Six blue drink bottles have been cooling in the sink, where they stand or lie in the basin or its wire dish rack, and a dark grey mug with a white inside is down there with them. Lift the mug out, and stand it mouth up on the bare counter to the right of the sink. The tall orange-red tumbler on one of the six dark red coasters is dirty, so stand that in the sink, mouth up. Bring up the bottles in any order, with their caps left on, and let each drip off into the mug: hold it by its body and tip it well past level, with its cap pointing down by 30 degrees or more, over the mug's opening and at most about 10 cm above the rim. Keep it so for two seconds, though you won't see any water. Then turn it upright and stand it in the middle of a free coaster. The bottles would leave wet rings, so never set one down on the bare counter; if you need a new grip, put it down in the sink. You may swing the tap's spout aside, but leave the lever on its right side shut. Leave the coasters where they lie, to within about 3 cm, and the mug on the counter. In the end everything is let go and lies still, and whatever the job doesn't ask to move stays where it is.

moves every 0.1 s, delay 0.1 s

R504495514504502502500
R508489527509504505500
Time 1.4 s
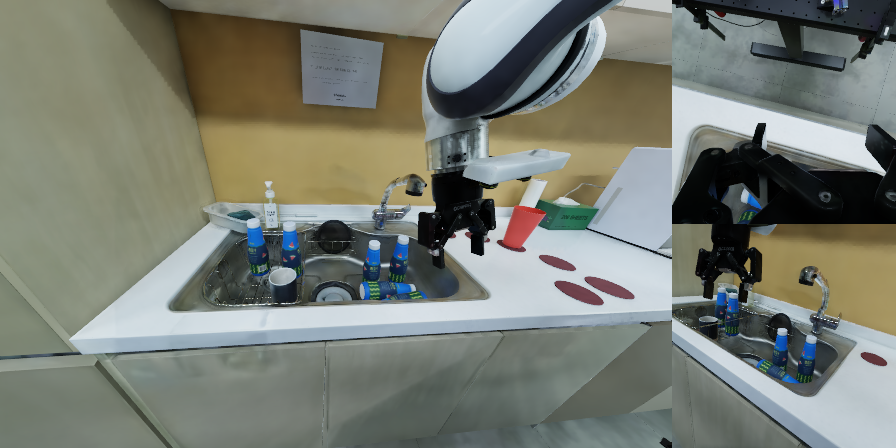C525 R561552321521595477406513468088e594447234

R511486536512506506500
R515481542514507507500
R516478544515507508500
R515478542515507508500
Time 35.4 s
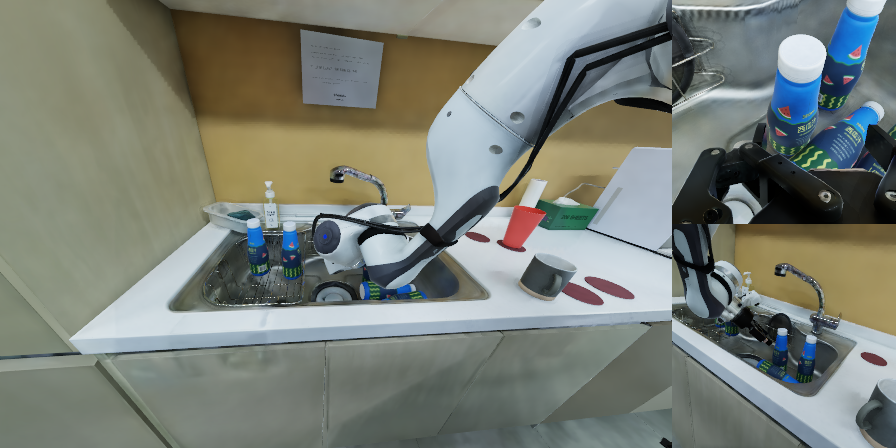C525 R537601389544562565584497446087e569477288

R495510503
R494510502
R494510501
R495508501
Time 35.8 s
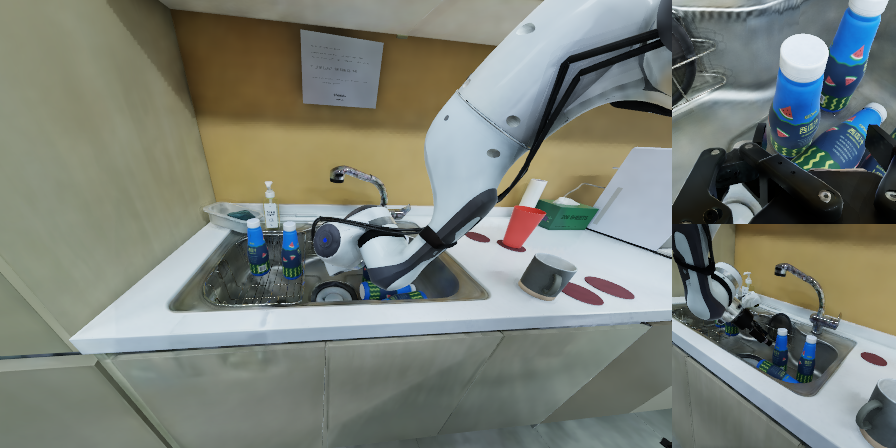C525 R537602390543561566585498447087e569478288

R497504501
R499501502
hold
hold
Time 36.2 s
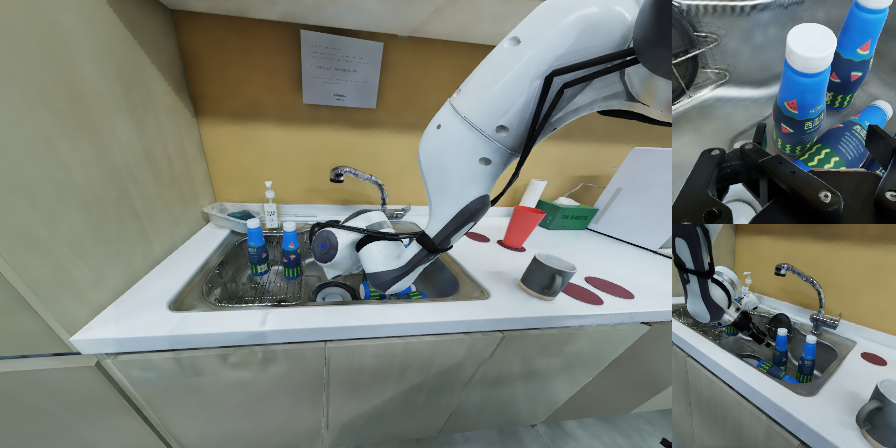C525 R536603390543560567585498447087e567479289

hold
hold
hold
hold
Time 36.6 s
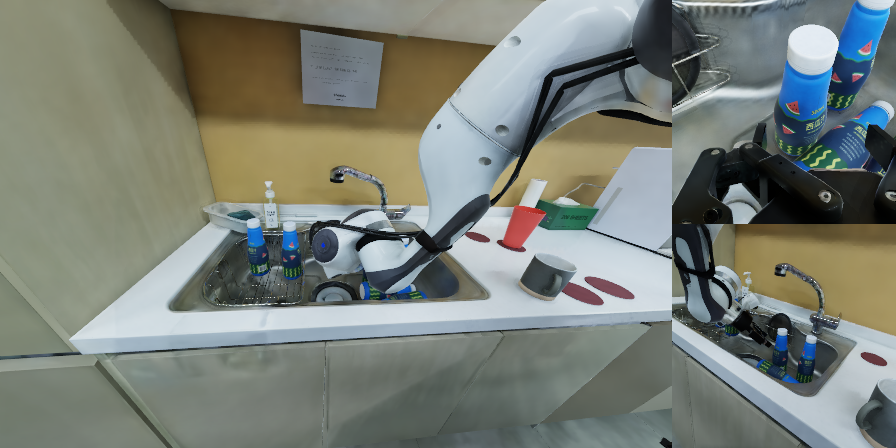C525 R536603390543560567585499447087e568480289

hold
R502499499
R502499499
R502499499
R501499499
R501499498
R500499498
R500499498
R500499498
R505508509
R509517520
R511524528
R512530533
R510532534
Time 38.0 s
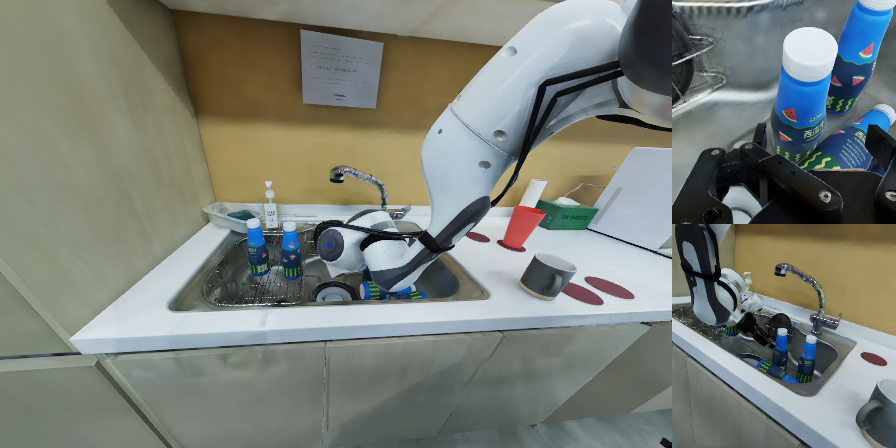C525 R539606393543561567585499447087e568481291

R507530531
R505526527
R502521524
R501517521
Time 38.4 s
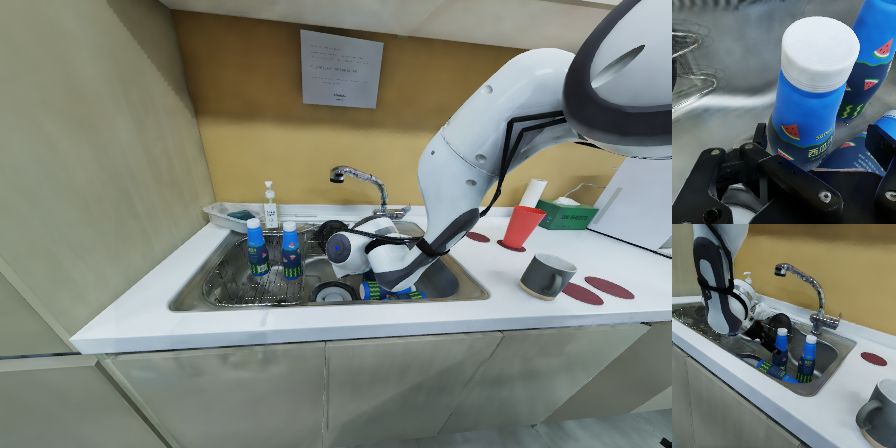C525 R543612400543561566585499447087e569487295

R500515518
R500514517
R500513516
R500513515
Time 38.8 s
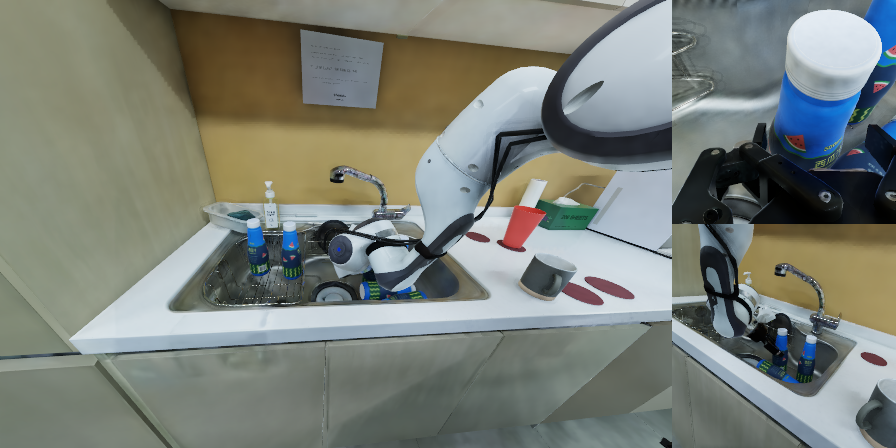C525 R544615403543561567584499446087e569490297

R501513515
R500512513
R499510511
R497508510
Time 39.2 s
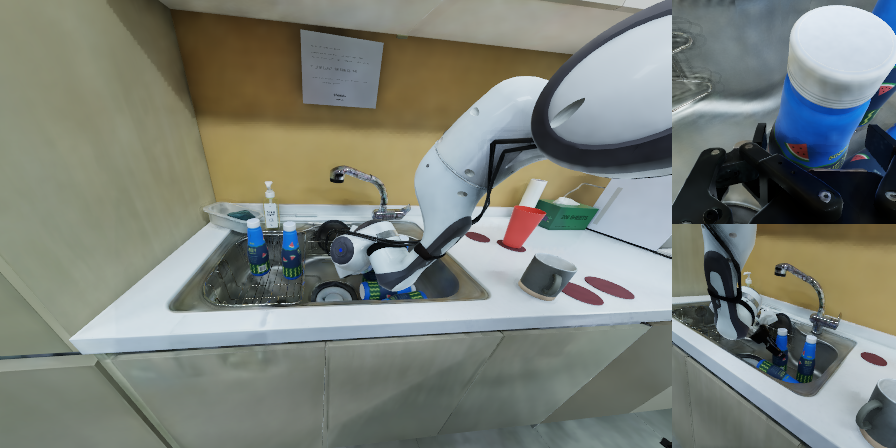C525 R545617405543561567584499446087e569492298

R497507509
R497507508
R497506506
R498505504
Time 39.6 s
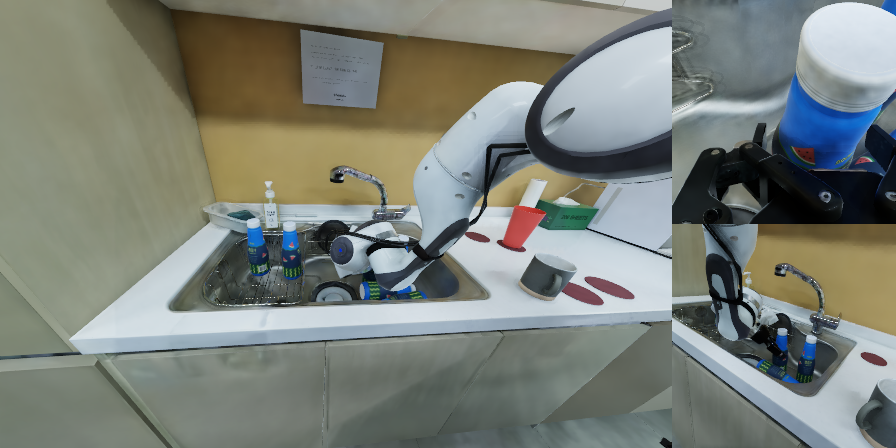C525 R545618406543561567585499447087e569493299

R499503503
hold
hold
R499498499
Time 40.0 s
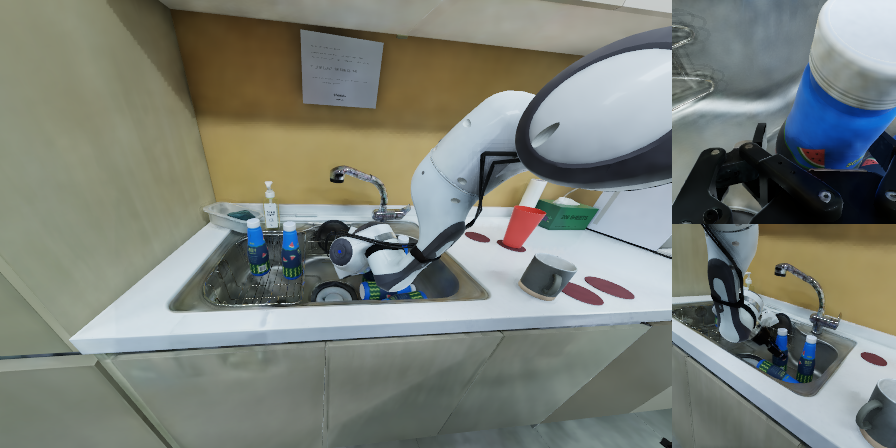C525 R545619407543561567585498447087e569495300

R499498498
R500498498
R500498498
R501498498
R501498498
R501498498
R501498498
R501498498
R501498498
R501498498
R501498498
R501498498
R501499498
R501499498
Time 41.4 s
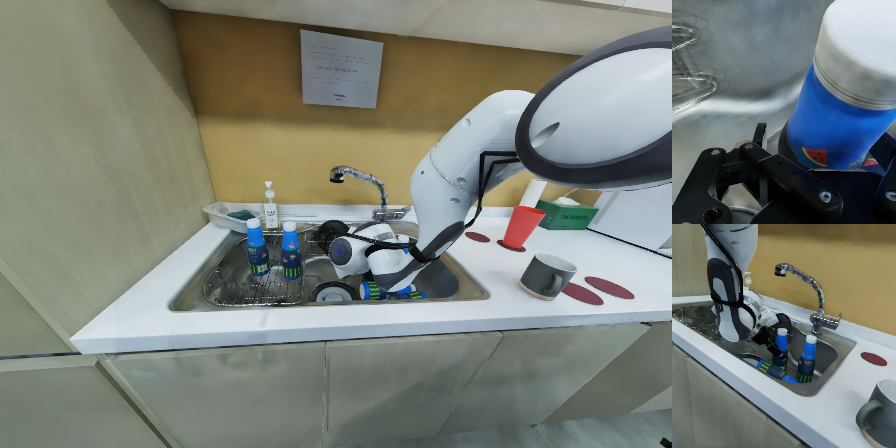C525 R544619407542561567585498448087e568495299

hold
R501500499500500500460
R501500500500500500460
R500500500500500500460
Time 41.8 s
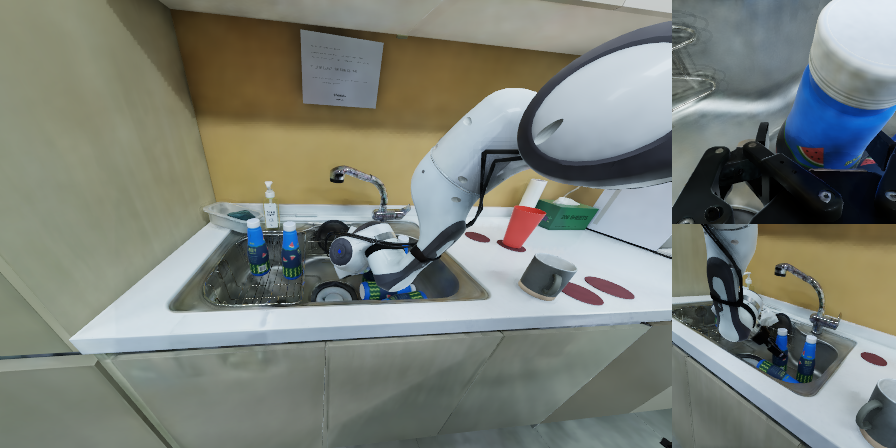C525 R544618407543561567585498448078e569494299

R500500500500500500460
R499501500500500500460
R499501500500500500460
R502480499498502502460
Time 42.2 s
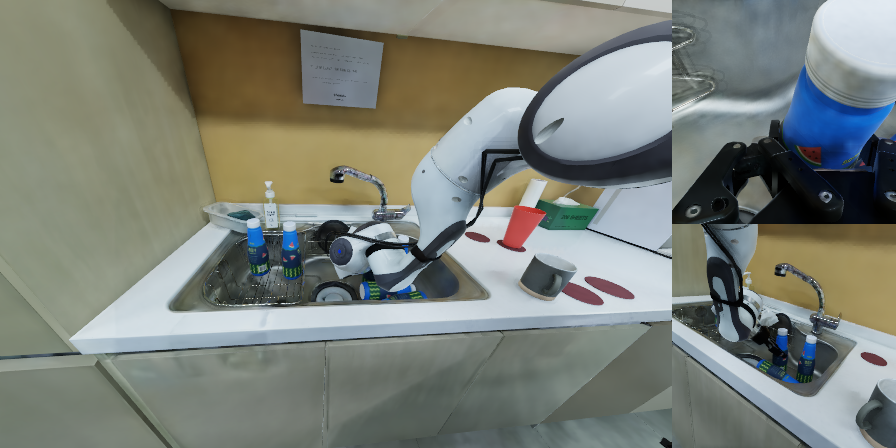C525 R545618407543561567585498448066e569493299

R505460498496504505490
R510449496493506508490
R514444494489507510490
R519448490486508512490
